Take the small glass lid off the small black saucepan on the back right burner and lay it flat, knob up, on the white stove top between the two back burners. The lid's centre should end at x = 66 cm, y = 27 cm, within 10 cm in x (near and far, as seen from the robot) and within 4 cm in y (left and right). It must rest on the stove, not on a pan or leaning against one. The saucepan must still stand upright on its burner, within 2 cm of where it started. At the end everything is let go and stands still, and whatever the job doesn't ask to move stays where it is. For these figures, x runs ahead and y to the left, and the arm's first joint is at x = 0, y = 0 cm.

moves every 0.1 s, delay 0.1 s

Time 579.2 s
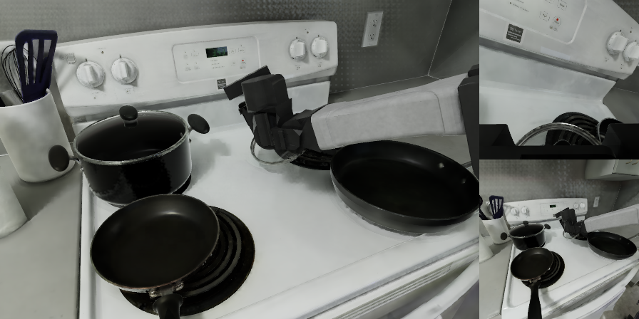C532 R520579416501523597591459509032

R462492488491484521490
R460490486490483521490
R458486486490482522490
R460487486490482523490
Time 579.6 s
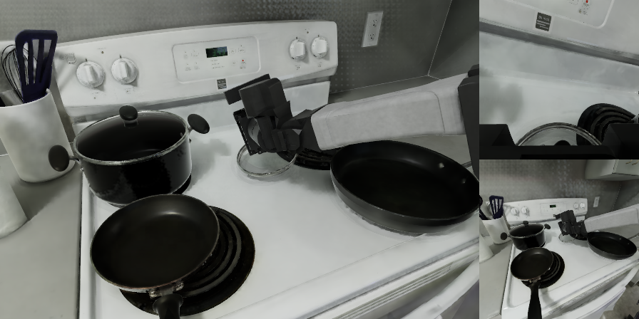C532 R512586413483534592593475526032

R462489487490482523490
R469494489492487518490
R475501490495491513490
R484505494497495508490
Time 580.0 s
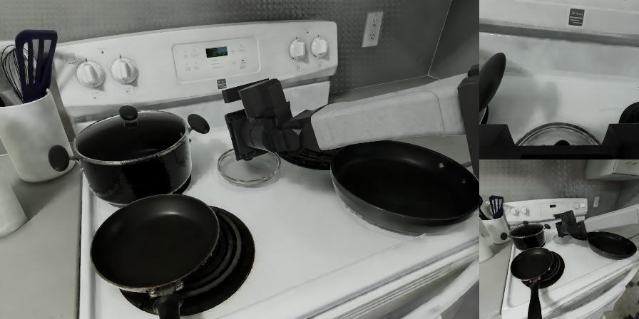C532 R502588409463539584591495542032

R491512496498497505490
R496519497
R498522497
R500522497
